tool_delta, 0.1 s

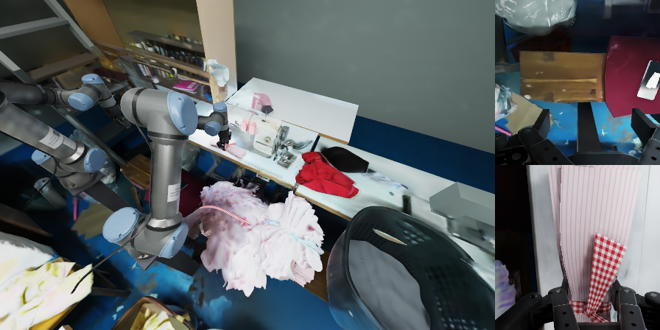R -143 844 819, 0 100 0, 48 0 87, 42. L -760 714 849, 0 100 0, 88 0 -48, 87. Camera 855, 1 79 62, 100 -1 0

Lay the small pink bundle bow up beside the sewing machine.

R500500500500500500524 L500500500500500500501
